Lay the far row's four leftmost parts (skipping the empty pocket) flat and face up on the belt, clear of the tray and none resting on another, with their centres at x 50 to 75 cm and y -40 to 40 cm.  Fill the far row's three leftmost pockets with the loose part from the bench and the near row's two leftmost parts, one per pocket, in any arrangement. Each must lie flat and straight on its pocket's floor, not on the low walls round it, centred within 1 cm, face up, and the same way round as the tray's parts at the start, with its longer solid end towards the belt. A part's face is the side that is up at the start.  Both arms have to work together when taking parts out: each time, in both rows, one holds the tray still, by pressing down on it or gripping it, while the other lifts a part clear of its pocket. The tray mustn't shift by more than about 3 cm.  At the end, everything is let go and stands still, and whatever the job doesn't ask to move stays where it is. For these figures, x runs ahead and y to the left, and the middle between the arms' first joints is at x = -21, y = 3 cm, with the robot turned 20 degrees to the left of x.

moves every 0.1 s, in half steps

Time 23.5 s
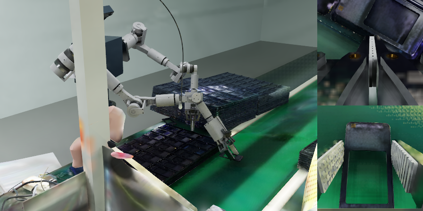C520 R588706631555576466447500415051e470645650 L543702701496595468401501515000e534638798

R499520492
R500526494e504498475
R498520494e506494468
R499512492
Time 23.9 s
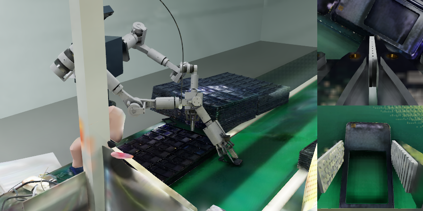C520 R588711631555576465447500415051e470645647 L543702701496595468401501515000e534638798

R501510491
R500506494500502500514
R501502496500502500509
R501498496500500500507
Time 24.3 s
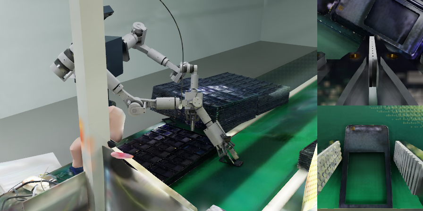C520 R588711631555576465447500416058e471645647 L543702701496595468401501515000e534638798

R499498496
R501498496
R501500496
R497484499
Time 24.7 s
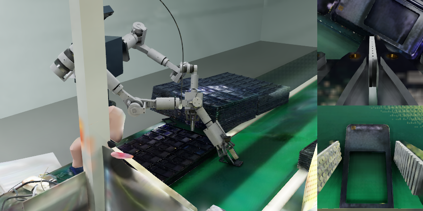C520 R588711630555576465447500416058e470645647 L543702701496595468401501515000e534638798

R492468503
R485454512500500500460e493510479
R478444521500500500460e493510475
R474444516497500499462
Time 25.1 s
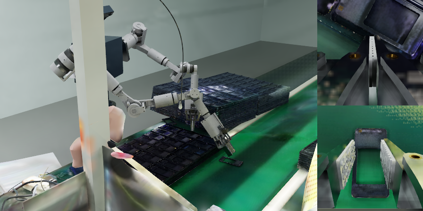C520 R584701634555576465447500415018e469647644 L543702701496595468401501515000e534638798

R476442521499500498482
R488468513
R499492503500500500505e503496486
Re503496486
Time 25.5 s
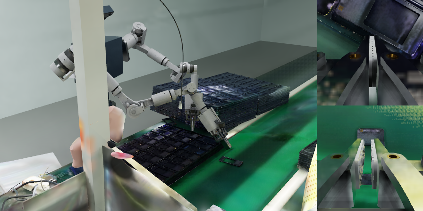C520 R581696637555576465446500416007e468648643 L543702701496595468401501515000e534638798

hold
hold
hold
hold
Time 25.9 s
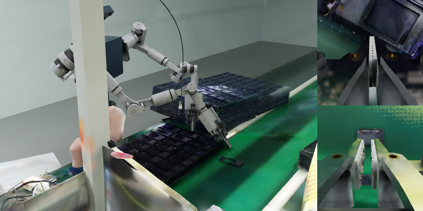C520 R581696636555576465446500416007e469647643 L543702701496595468401501515000e534638798

hold
R494502508503500503500e501498497
R477506530512504509500e508490497
R456508554521508518500e516480496
R435506574525508527500e522468496
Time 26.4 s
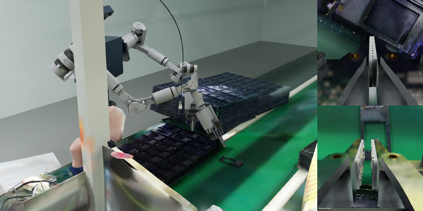C520 R573697645544585473443503418007e471645642 L543702701496595468401501515000e534638798

R419500582524508532500e524464496
R409490579522508532500e522464496
R412482568520506531500e520466497
R426480550514504527500e516472498
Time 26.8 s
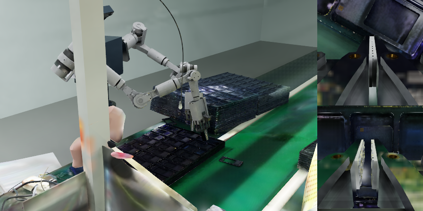C520 R554695661521597485437502422007e475638642 L543702701496595468401501515000e534638798

R458486526505502515500e511480500
R488494508e504492499
hold
hold
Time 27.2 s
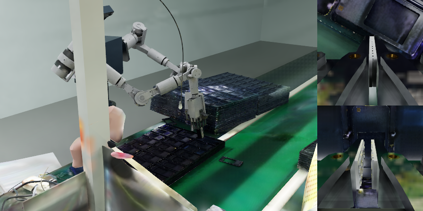C520 R551694663516598487437500422007e476636641 L543702701496595468401501515000e534638798

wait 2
R498512501
R496524499
R494528500500498500500
R494528500
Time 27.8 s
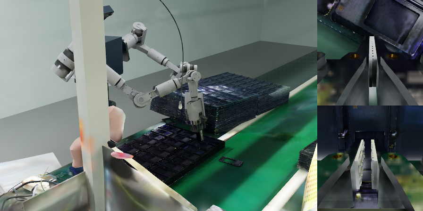C520 R550698663516598487437500422007e475637641 L543702701496595468401501515000e534638798

R494526500
R496518499e499500485
R498514501e503494484
R500514500
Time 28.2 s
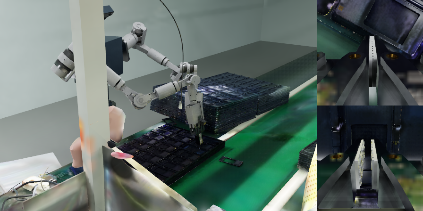C520 R549702663516598487438500422007e474639639 L543702701496595468401501515000e534638798

R499510498
R499506498
R500504500
hold
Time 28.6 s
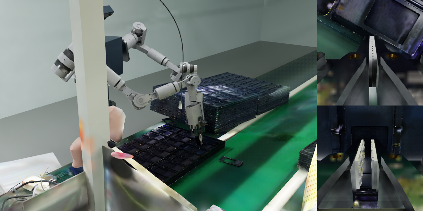C520 R550703663517598487438500422007e474639639 L543702701496595468401501515000e534638798

R500502500500498500525
R500502500500498500525e504494492
R500500500500500500518
R501500497500500500509
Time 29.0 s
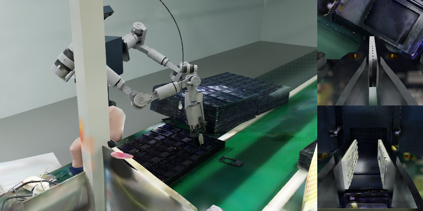C520 R550703663517598487438500422022e475638638 L543702701496595468401501515000e534638798

R500500500500500500509
R498500501500500500509
R500488500500500500509
R500476500500500500509
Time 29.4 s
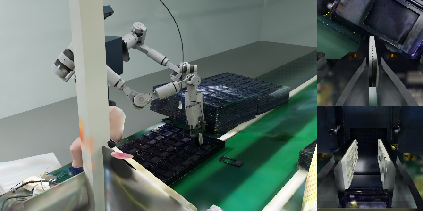C520 R549703663516598487438500421022e475638638 L543702701496595468401501515000e534638798

R500456500500500500509
R503440501500500500509
R504462501500500500509
R502488499500500500509
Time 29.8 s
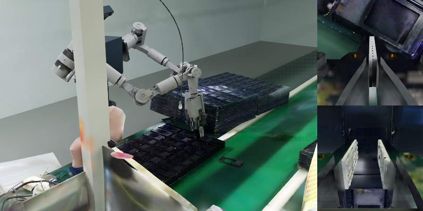C520 R550694663517598487438500421022e477634638 L543702701496595468401501515000e534638798

R500498500500500500509
R500500500500500500509
R500500500500500500509
R500500500500500500509
R509502478500500500509e500500487
R530508417500500500509e502494463
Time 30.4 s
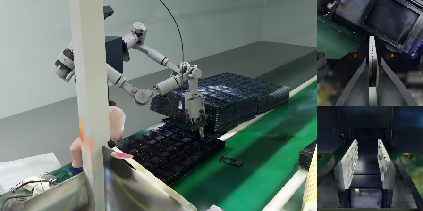C520 R551694659516598487439500421022e477633635 L543702701496595468401501515000e534638798

R546514350501502502509e502484435
R549514304501504502509e501476419
R538508291500504500509e498472416
R523504320499504498509e493476428
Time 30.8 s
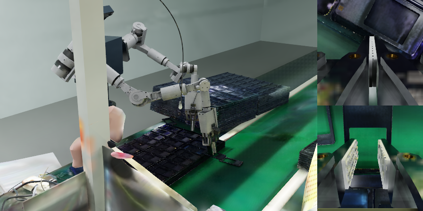C520 R561697619516598487438500422022e477629621 L543702701496595468401501515000e534638798

R509500384499504498509e495482455
R500498453500504500510e498492482
R499500492500500500510
R500500500500500500510
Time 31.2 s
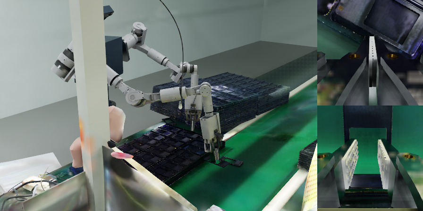C520 R561697608516598487436500423022e476627615 L543702701496595468401501515000e534638798

R500500500500500500510
R502500499500500500510
R500500500500500500510
R500512500500500500510
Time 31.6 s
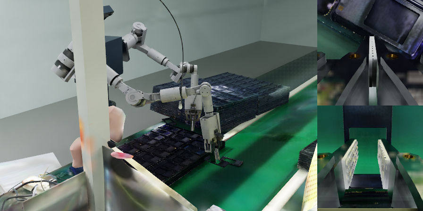C520 R562697608516598487436500423022e476627615 L543702701496595468401501515000e534638798

R499524498500500500510
R498528501500500500510
R500528500500500500510
R498522501501500502510
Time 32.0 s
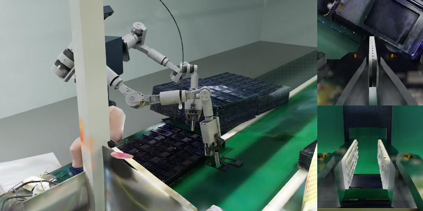C520 R562702608516598487436500423022e476629616 L543702701496595468401501515000e534638798

R498522501501500502510
R500526500500500500510
R500528500500500500510
R498528501498500501510
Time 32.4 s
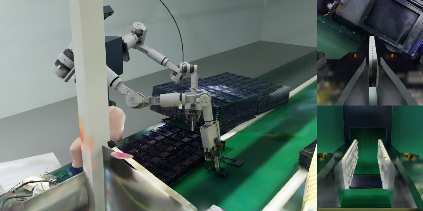C520 R562708608516598486436500423022e476630617 L543702701496595468401501515000e534638798

R499520503498500501510
R501514502500500500510
R500512500500500500510
R500506500500500500496
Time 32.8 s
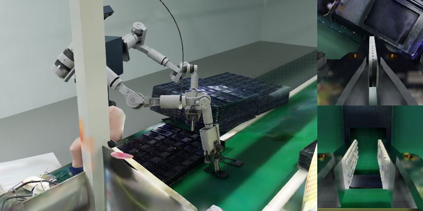C520 R562711608516598486436500423022e475631618 L543702701496595468401501515000e534638798

R500502500
hold
hold
hold
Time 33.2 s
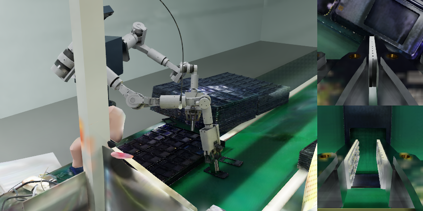C520 R562711608516598486436500423019e475631618 L543702701496595468401501515000e534638798

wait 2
R500490500500500500491
R500480500500500500491
R500438500500500500494
R500400500
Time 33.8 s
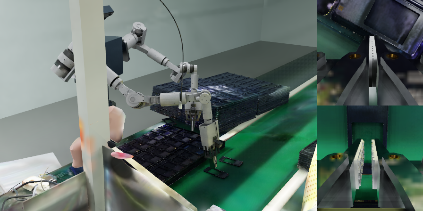C520 R560703609515598486437498422008e476629617 L543702701496595468401501515000e534638798

R506436498
R506484498
hold
hold
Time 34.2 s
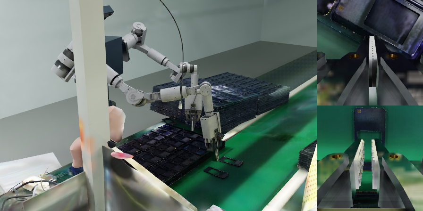C520 R562696609516598486437500423008e476627616 L543702701496595468401501515000e534638798

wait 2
R498500505e497504499
R490498514e494512500
R482496526e489524500
R472496540e483534500
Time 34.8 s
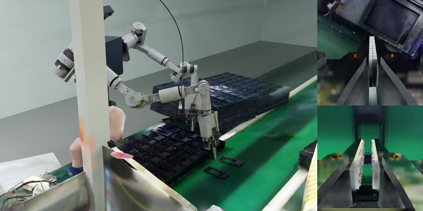C520 R558696612516598486436499423008e475630615 L543702701496595468401501515000e534638798

R459496551e477542500
R448496557e473548501
R441494560e471550502
R432498558e468550501
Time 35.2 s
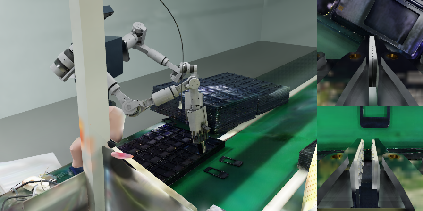C520 R546694625516598486436499423008e469640616 L543702701496595468401501515000e534638798

R430498555e469546503
R430498548e469542503
R438498541e473534501
R451498528e479526501
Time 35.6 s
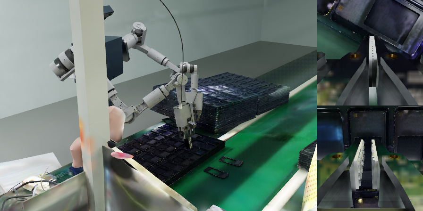C520 R532694634516598486436499423008e464647616 L543702701496595468401501515000e534638798

R472498516e487516500
R489502506e494506500
hold
hold
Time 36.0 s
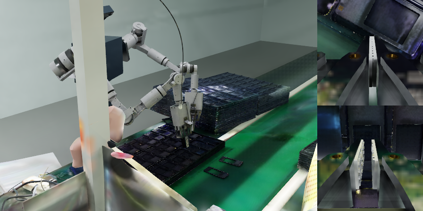C520 R530694636516598486436499423008e462649616 L543702701496595468401501515000e534638798

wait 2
R502512499502498499500
R506524498
R503528497
R503526497500498500500
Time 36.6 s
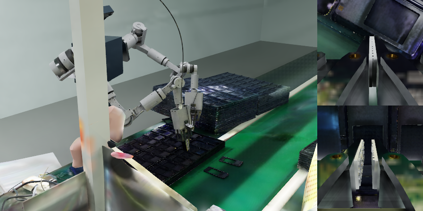C520 R531698636517598487437501422008e461651616 L543702701496595468401501515000e534638798

R503526497
R501518497
R499514498
R500514500
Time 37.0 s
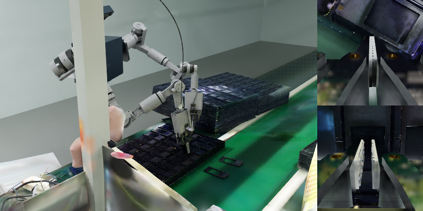C520 R531702635517598487437501422008e459652616 L543702701496595468401501515000e534638798

R498512501
R500506500
R500504500
hold
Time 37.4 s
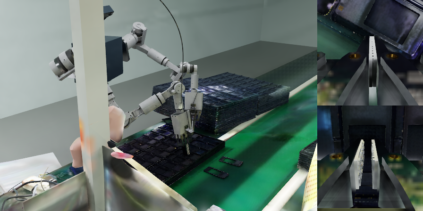C520 R531703635517598487437501422008e459653616 L543702701496595468401501515000e534638798

R500502500500498500524
R500500500500498500524
R500500500500500500518
R500500500500500500509
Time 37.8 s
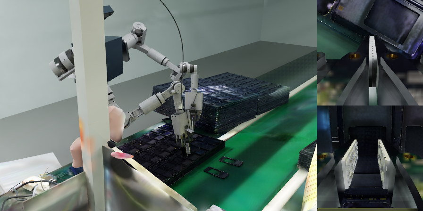C520 R531703635517598487438500421022e459653616 L543702702496595468401501515000e534638798

R500500500500500500509
R501500502500500500509
R500488500500500500509
R500476500500500500509
R502456499500500500509
R502438499500500500510
